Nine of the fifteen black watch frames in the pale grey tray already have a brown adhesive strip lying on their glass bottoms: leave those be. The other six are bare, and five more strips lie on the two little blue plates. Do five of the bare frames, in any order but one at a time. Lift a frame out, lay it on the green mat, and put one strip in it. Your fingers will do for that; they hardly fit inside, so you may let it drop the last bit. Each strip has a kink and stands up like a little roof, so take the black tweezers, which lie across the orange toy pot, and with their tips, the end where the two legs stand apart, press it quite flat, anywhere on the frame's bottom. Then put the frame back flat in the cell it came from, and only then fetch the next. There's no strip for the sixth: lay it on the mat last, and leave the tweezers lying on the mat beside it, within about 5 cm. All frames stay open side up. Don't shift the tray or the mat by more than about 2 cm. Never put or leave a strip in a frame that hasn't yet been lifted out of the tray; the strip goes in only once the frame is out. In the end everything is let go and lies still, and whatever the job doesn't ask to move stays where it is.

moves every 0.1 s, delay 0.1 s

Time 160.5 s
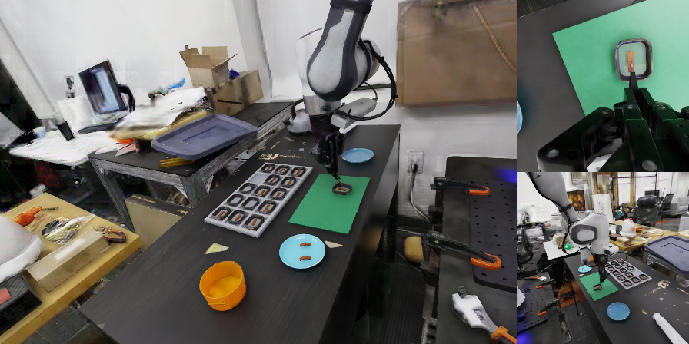C527 R530597414504600495426500433010e585444368

R501505499
R500505500
R500505500502500503490
R500506500503500503490
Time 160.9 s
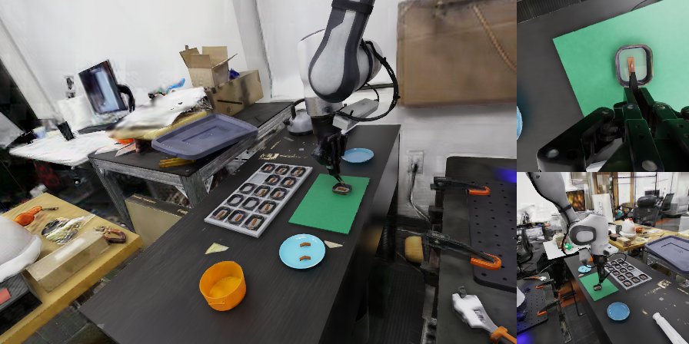C527 R531598413504600495426500433010e585444368

R500506500503498503490
R500506500503495503490
R498506500503491503490
R497505500503486503490
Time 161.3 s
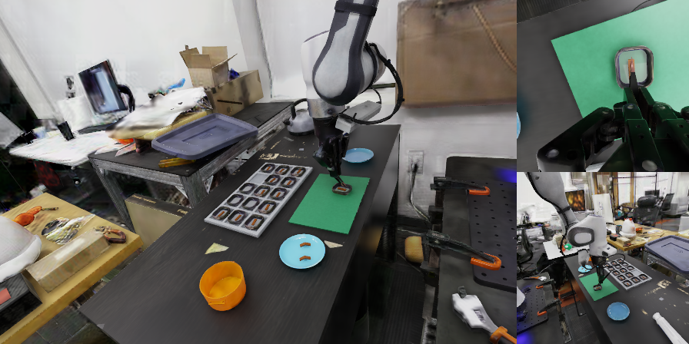C527 R531599413502600497427499432010e585444368

R497505500502484503490
R496504499502482502490
R497504500502487502490
R498504500502491502490
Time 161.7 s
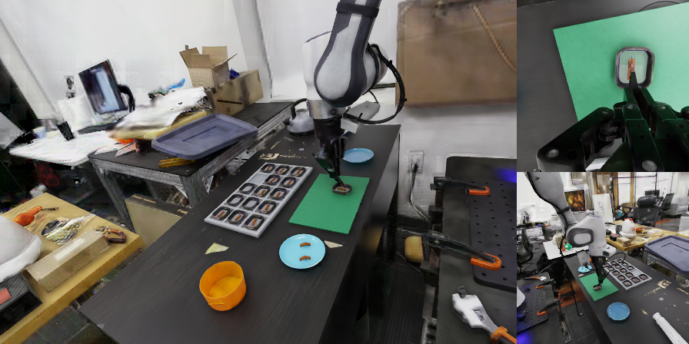C527 R531599412501600498437499423010e585444368

R499504501502495502490
R499504501502496502490
R499504501501497502490
R500504501501497502490
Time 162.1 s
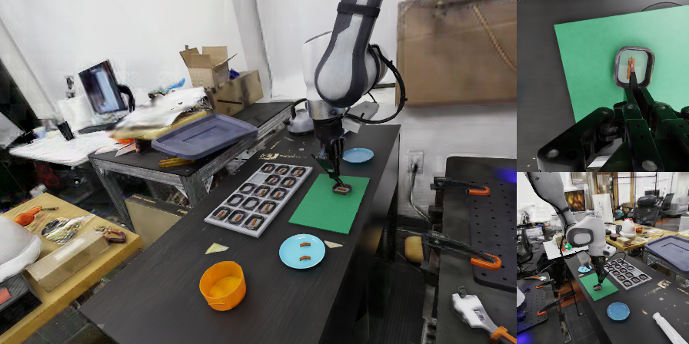C527 R530599412501600498440499420010e585444368

R500504501
R500504501
R500503501
R501503501
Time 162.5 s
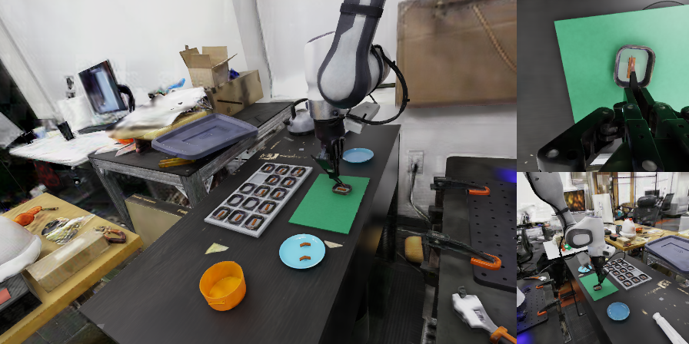C527 R530599412499600499441499419010e586444368

R501503501
R501503500
R501502500
R501497499
R501492499
R500489501499503498490
R498486503498506496490
R496484507496511493490
R494483511494516491490
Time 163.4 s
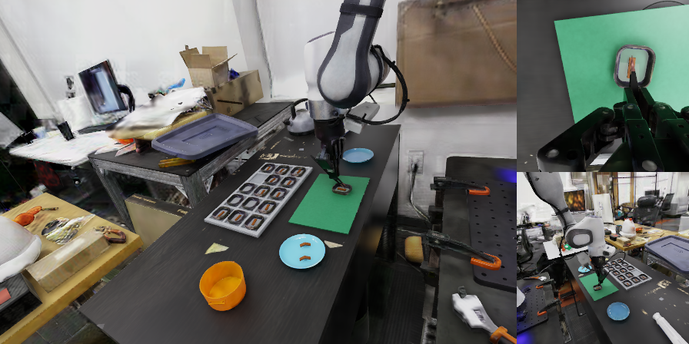C527 R530599412500600498441499420010e586444369

R492485512493517491490
R491489511493517492490
R491494507495513494490
R492498504496510496490
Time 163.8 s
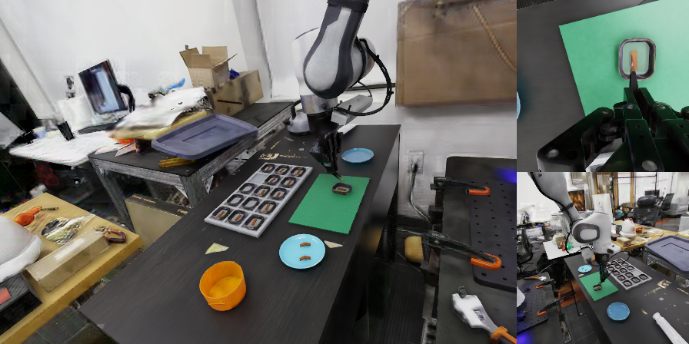C527 R530596415507600493431500428010e585444369

R493499500497507497490
R495499499497506497490
R496497497501505501490
R497495497505504504490
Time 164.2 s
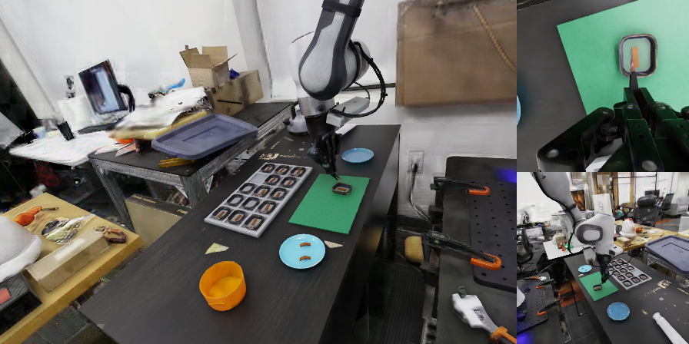C527 R529598416508599492429500430010e584446371

R496494497505504505490
R499493495504504503490
R500490495502504501490
R499488497501504500490
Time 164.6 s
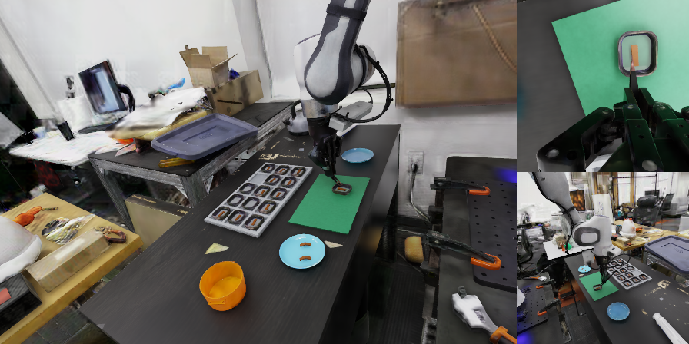C527 R529600416504600495428499430010e584446371

R498487498501504500490
R498487498501504500490
R499488497501503500490
R500491496
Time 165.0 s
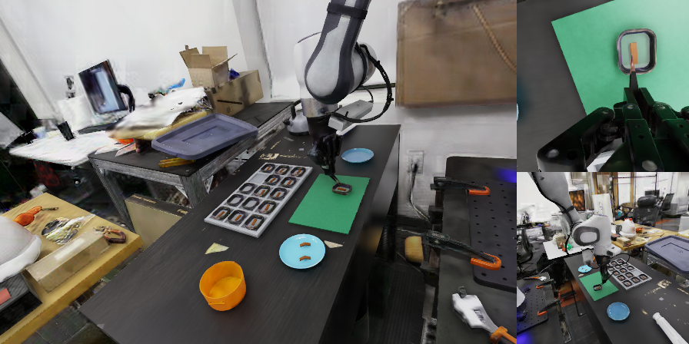C527 R528598416503600496427500432010e584445370

R502495496
R503499497
R503501499
R502502500
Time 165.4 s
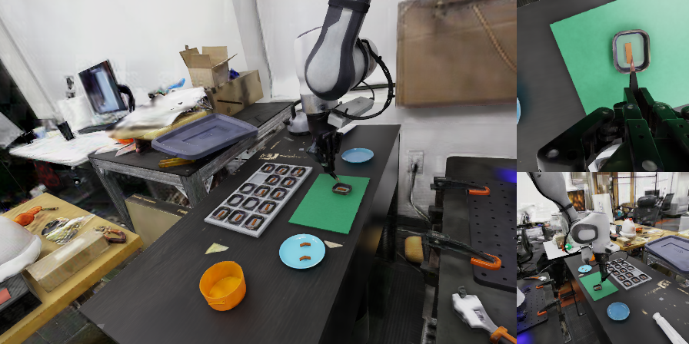C527 R528596415503600496426500433010e585444368

hold
hold
R498501501
R498501501
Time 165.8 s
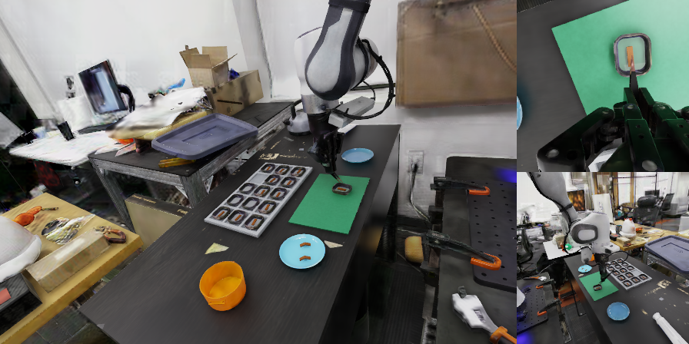C527 R528596415503600496426500433010e585444368

R498501501
R498501501
R498501501
R498501501
R498501501
R498501501
R498501501
R499502500
R499502500
R499502500
R499502500
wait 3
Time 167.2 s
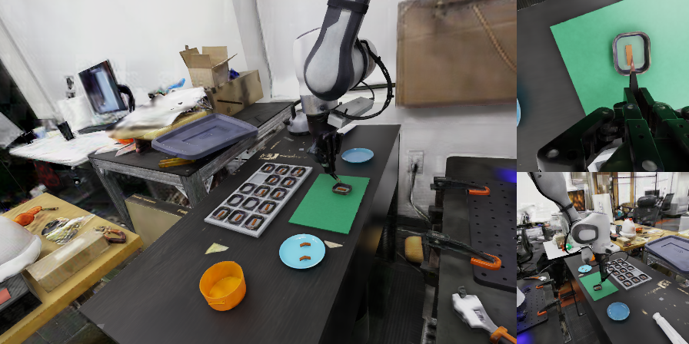C527 R528596415504600496426500433010e585444368

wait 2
R502501500
R503502499
R504503499
R504504498501500501490
R505504498
R505504498502500502490
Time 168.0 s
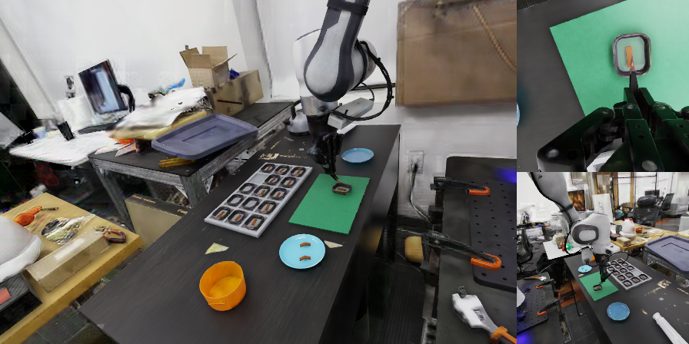C527 R528597415504600495426500433010e584444368

R505504498503500503490
R505505498503500503490
R505505498503500503490
R506505498503500503490
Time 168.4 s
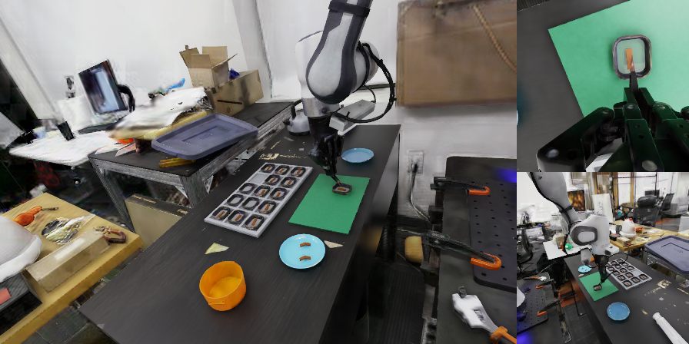C527 R529598414503600496426500433010e584445369

R505505499504498504490
R505505499504495504490
R504505498504491504490
R504504498504488504490
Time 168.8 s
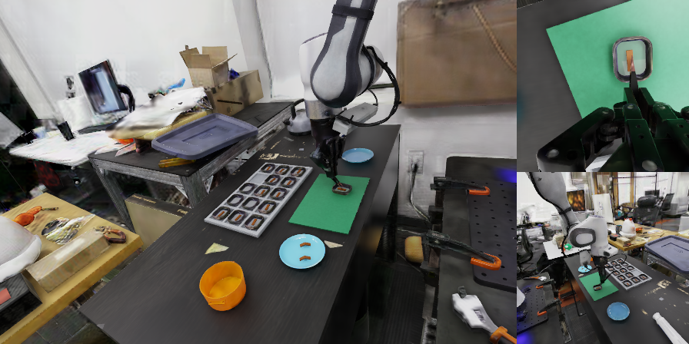C527 R529599414500600498429499430010e584445369

R503504497503485503490
R504504497503484503490
R505504497502488502490
R506504498502493502490
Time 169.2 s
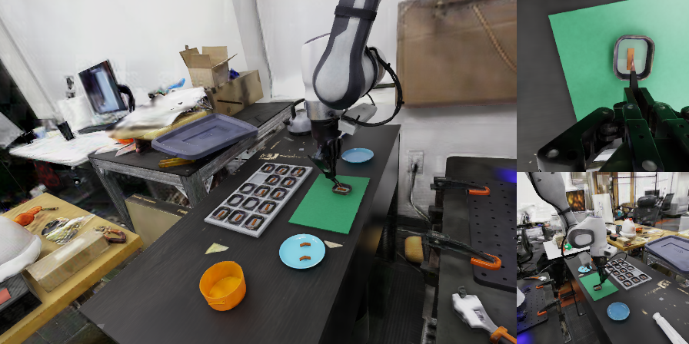C527 R528600413498600499439498421010e584445369

R506504498502496501490
R506504498502497501490
R506504499
R507504499
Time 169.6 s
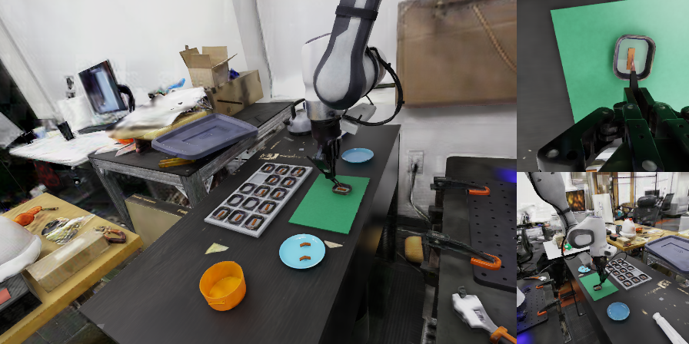C527 R528600413498600499441498419010e585445369

R507504499
R507503499
R507503499
R507503499
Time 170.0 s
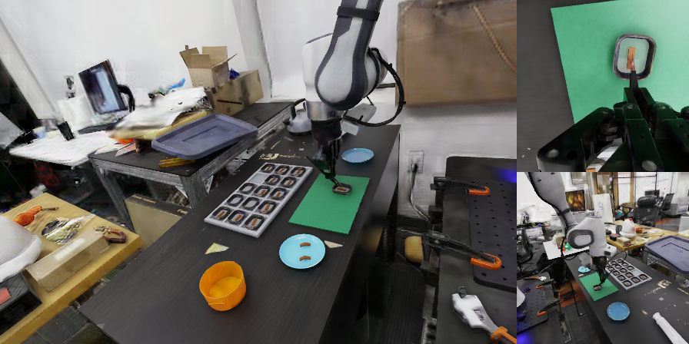C527 R528600413498600500442499419010e585445369

R504503499
R500502500
R500497500
R501492500
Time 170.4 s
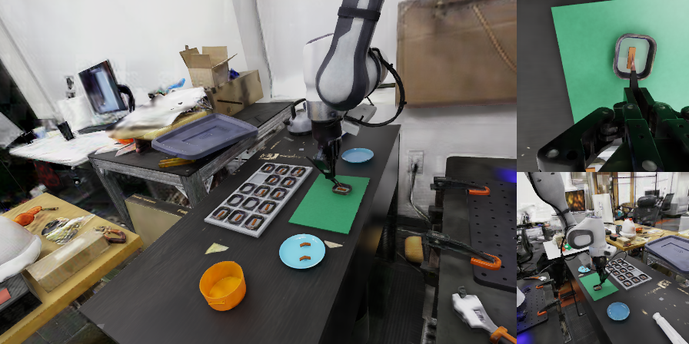C527 R528600413497600500442499419010e585445369

R501488500
R501483500
R501478499
R501474497499500498490
R500476489495499493490
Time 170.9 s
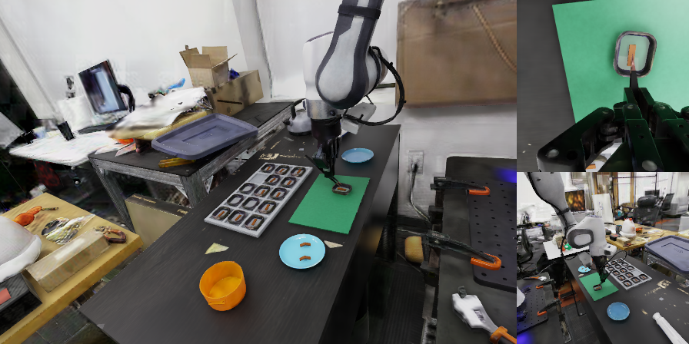C527 R527598414497600500442499418010e586444369

R499480483492499488490
R495483476488498482490
R491486471485497477490
R487489468484497473490
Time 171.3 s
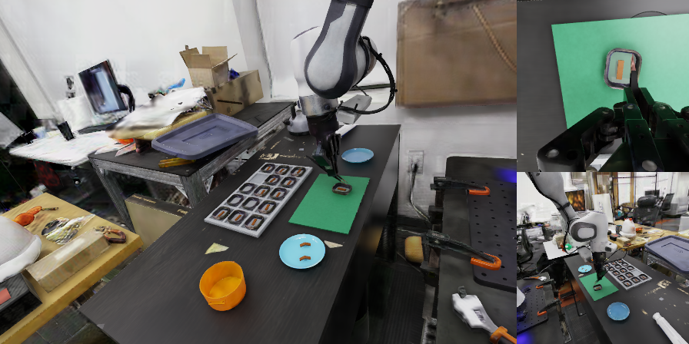C527 R529594407513599489446498416010e585444367

R484494467483497471490
R483502468484498470490
R483509470484498470490
R485519477487498473490
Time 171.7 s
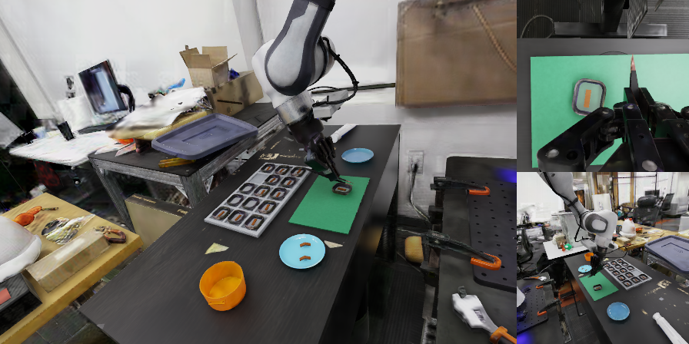C527 R528592396537590475449497414010e578449369

R486525482490498476490
R488528491494499483490
R490528497498500488490
R491520501501501492490
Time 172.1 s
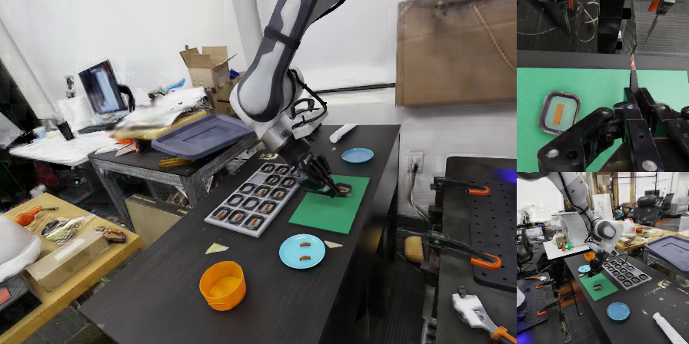C527 R526600390554577466451496413010e566461376

R493512503502501494490
R494502504503501496490
R494496504503501496490
R495493503503501496490
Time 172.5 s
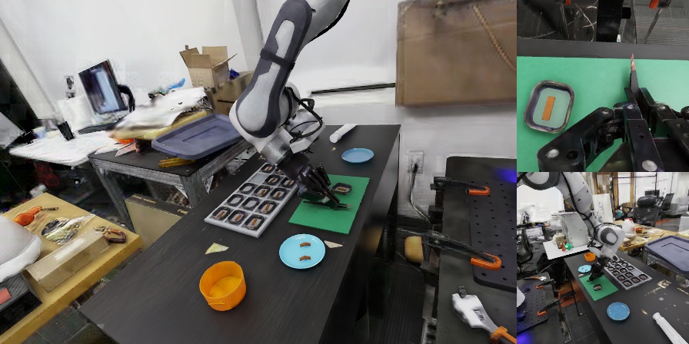C527 R525606389556575465451495413010e562467378

R496493503504501496490
R497494502504501496490
R497494502503501496490
R497495502503500497490
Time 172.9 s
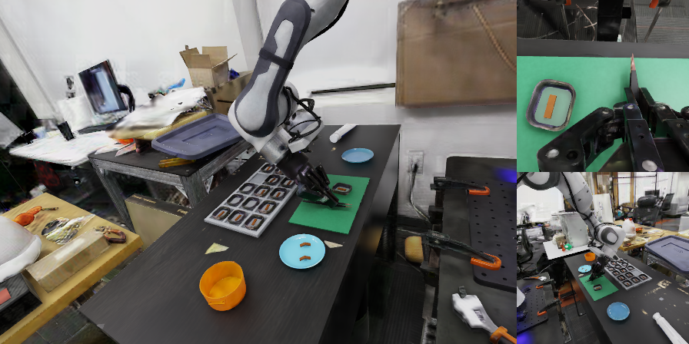C527 R525605390557575465451497413010e562468378

R498497502
hold
hold
hold
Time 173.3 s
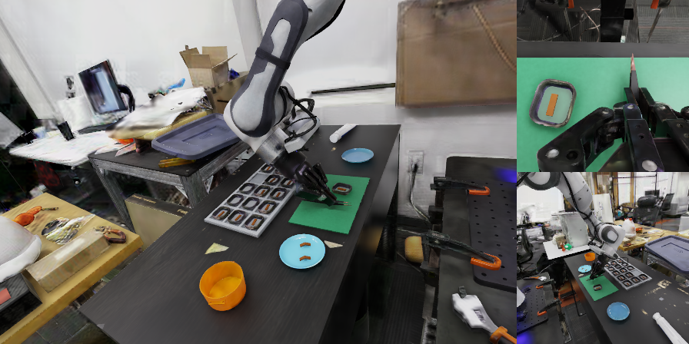C527 R524604390558574467451500413010e561468377

hold
hold
hold
hold
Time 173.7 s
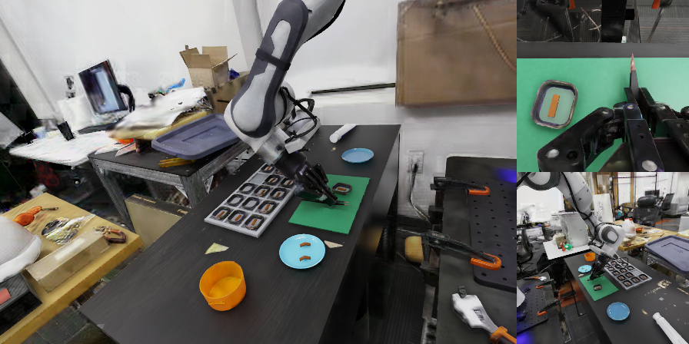C527 R524604390559574467451500413010e561468377

hold
R499503500
R498507500
R498509500
R499510500
R498508500
R498506501
R497504501
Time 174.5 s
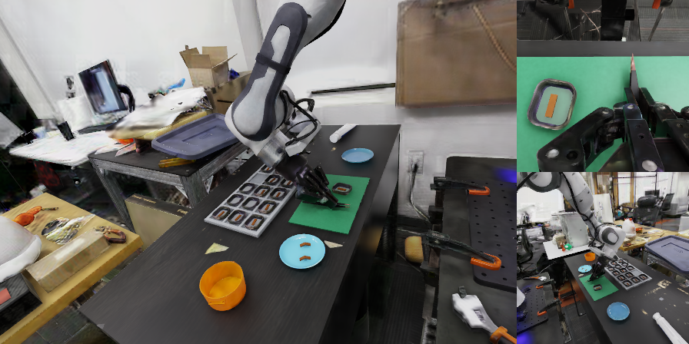C527 R524606390559573467451500413010e560469378

R498503501
R498502501500500501514
R498502501500500501511
R500502500500500501511
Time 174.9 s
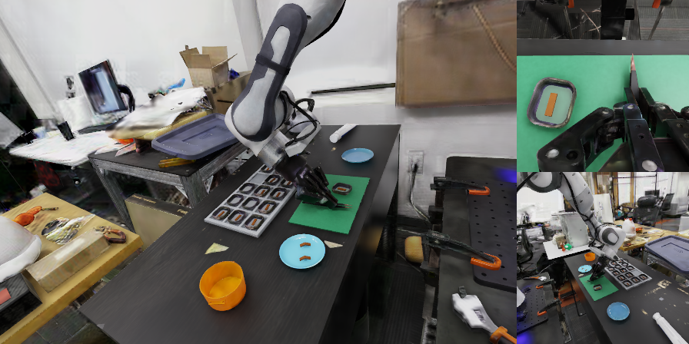C527 R524606390559573467451500413019e560470378

R502501498
R503494498
R503486498
R505475502502493504500
R507464505503487507500
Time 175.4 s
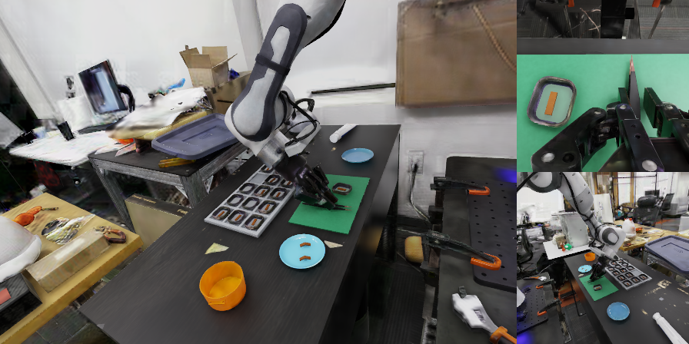C527 R524606391559574467451500413021e560469377

R512465511505471516540
R517471514506458523540
R524479515504449528540
R530484514501444530532
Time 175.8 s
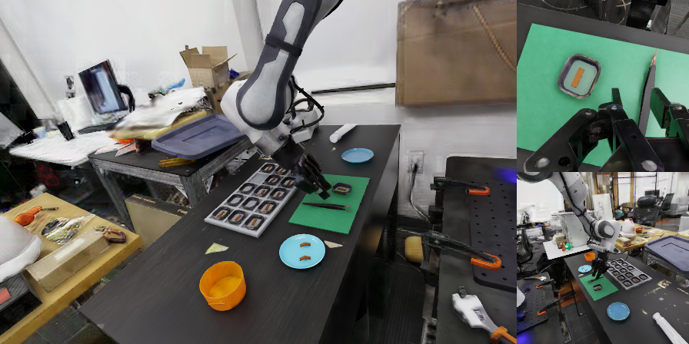C527 R522600399551586492484500401044e568458373

R534487514496442531522
R537488515492442531512
R536488514489446527500
R530488508491460519500
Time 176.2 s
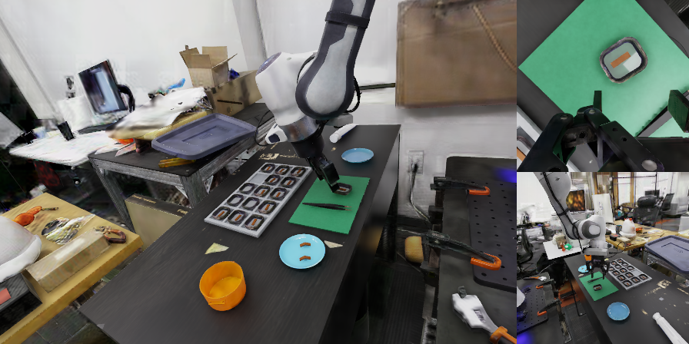C527 R526600405525597507535498406066e579447368

R524488506491465516500
R515490500493473513500
R511495498494477511500
R510500498495481508500
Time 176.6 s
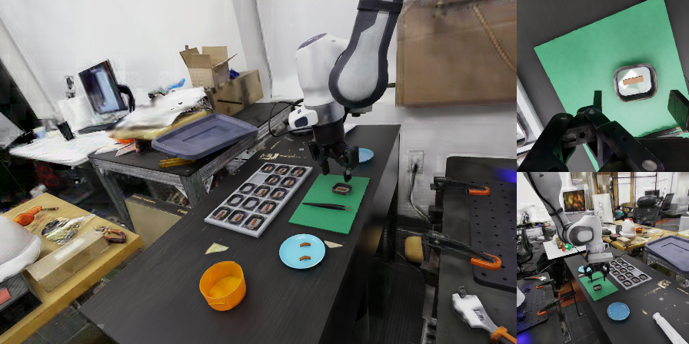C527 R532599409507600503565498424066e588444370

R509507496496488506500
R506512495497493504500
R504515494498497503500
R503515494498498502500
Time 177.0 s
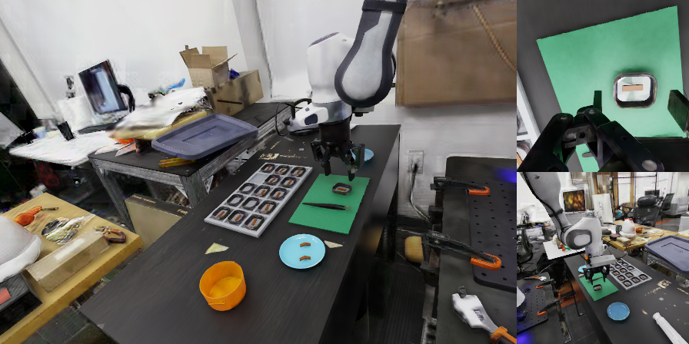C527 R533601410502600501574499433066e590444372

R503511496
R503506499
R503502500
R502500501
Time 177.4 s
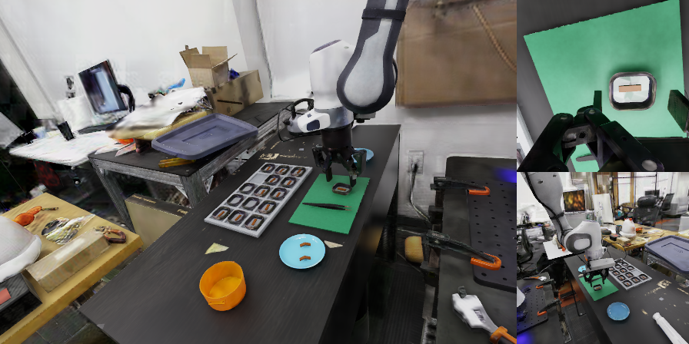C527 R534604408502600499574498433066e589446375

R502500501
R502500501
R502500501
R503500500
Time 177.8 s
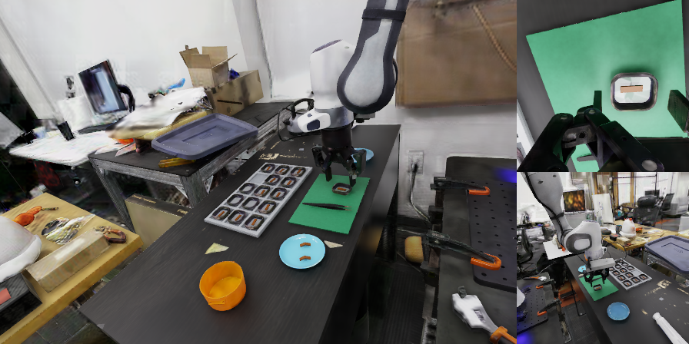C527 R533604409501600499575499433066e589446375

R503500498
R502500498
R502500498
hold
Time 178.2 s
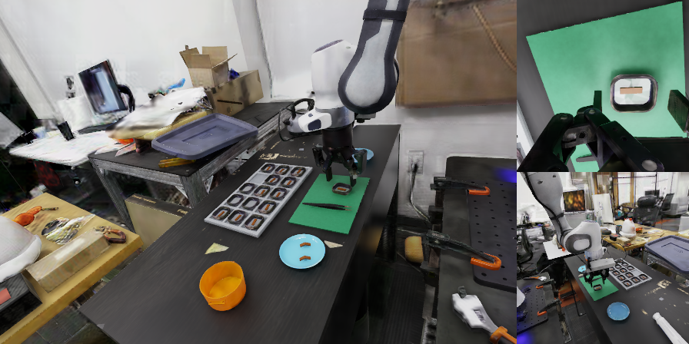C527 R534604409501600499575499434066e589446375

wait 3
R499501500
R498504501501499500500
R498506501
R498509500
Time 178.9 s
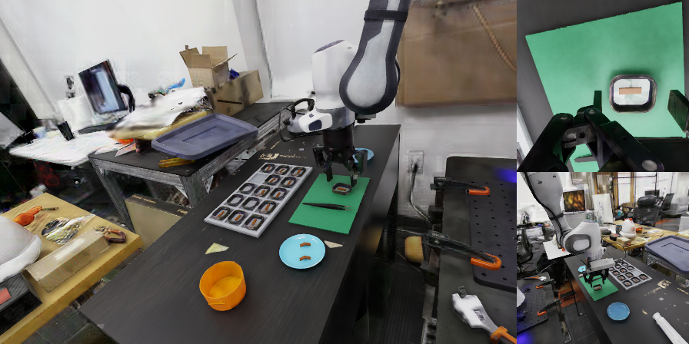C527 R534604409500600500576500435066e589446375

R497510498
R497510498
R496509498
R496507498
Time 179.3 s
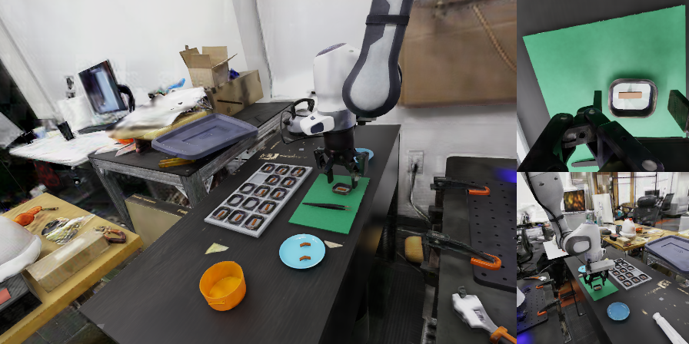C527 R535606409500600500577500436066e588447376

R496505499
R495504499
R495503500
R495503500
R496503500
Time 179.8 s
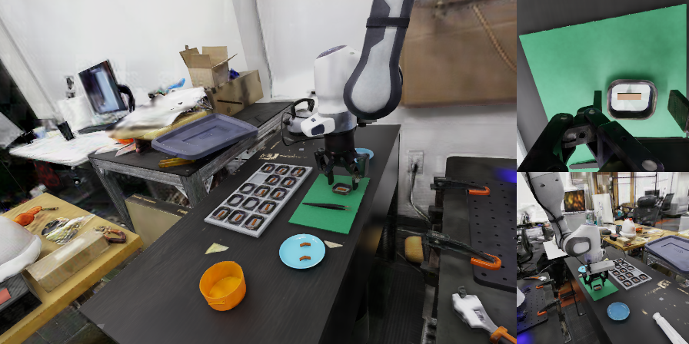C527 R535607408500600500577500436066e588447376

R496503500
R496502501500501500460
R497501502500501500460
R500500501500500500460
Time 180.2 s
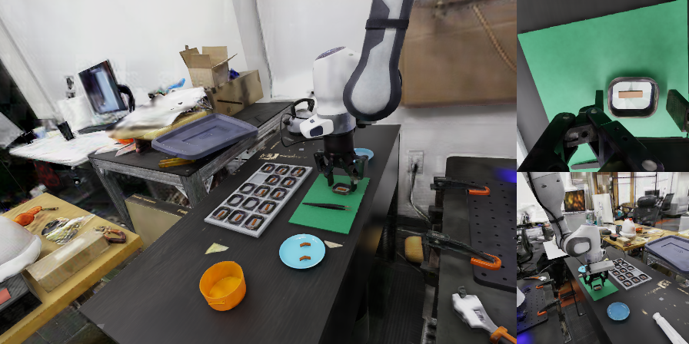C527 R534607408500600500576500435058e587448377

R503499499500500500460
R503492498500500500460
R503485498500500500460
R495471503500506500460
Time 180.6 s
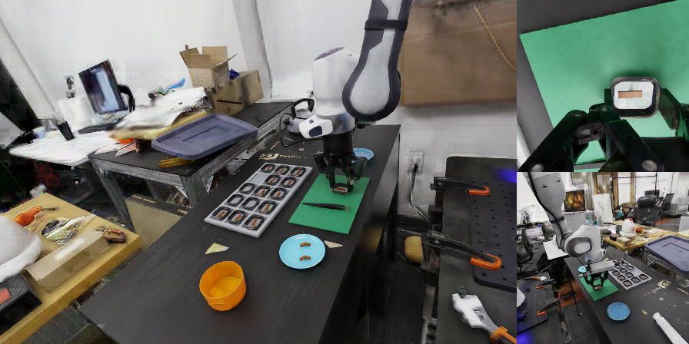C527 R533607408500600500576500435048e587447376

R487459508499511500490
R468457521499525499490
R452461532499537498490
R438473539499546498490
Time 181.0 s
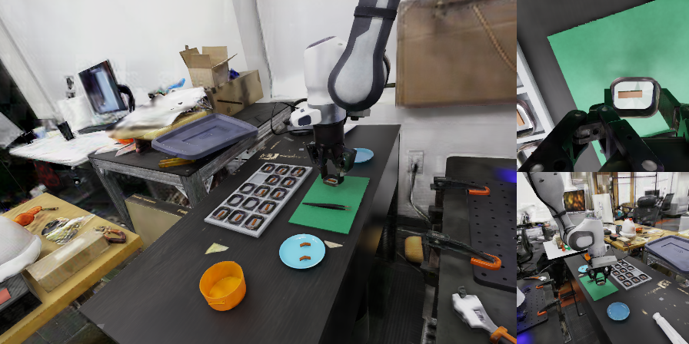C527 R527600413499600501565502424048e588446374

R428486541498551498490
R422498543496553499490
R420507545496554499490
R419510547495555499490
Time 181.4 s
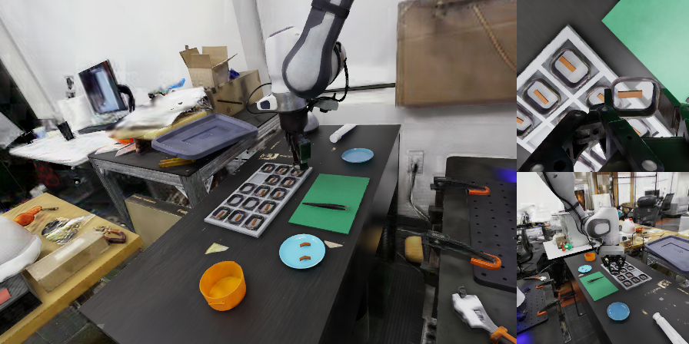C527 R503592427499600503512503401048e579452376

R418510548495555499490
R424511544496549499490
R431511539496544500490
R451517526496530500490
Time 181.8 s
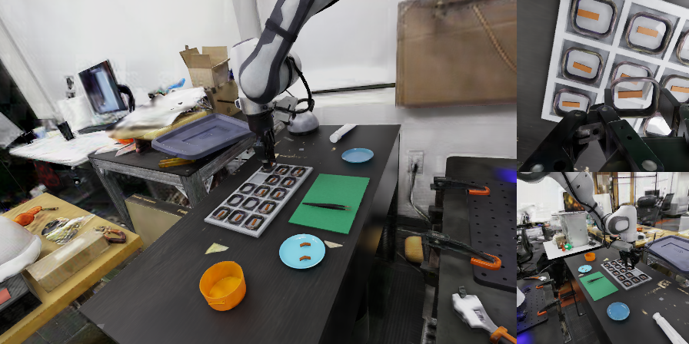C527 R482594441500600503461503408048e566466381

R469523516496519500490
R484527507496510499490
R493528502496505499490
R496522499496503499490
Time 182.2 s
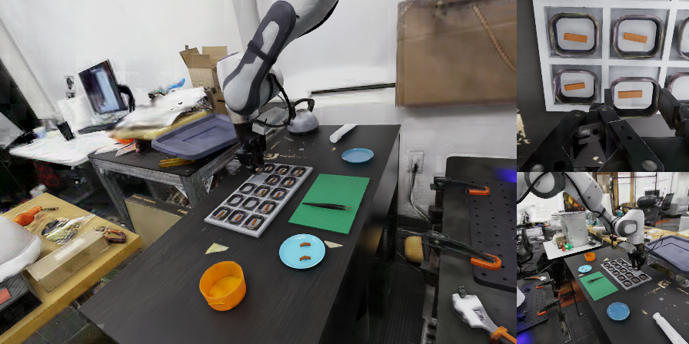C527 R475601445500600503448503415048e560476383

R497515498496502500490
R496508498496501500490
R496504498497501501490
R497501498497501501490
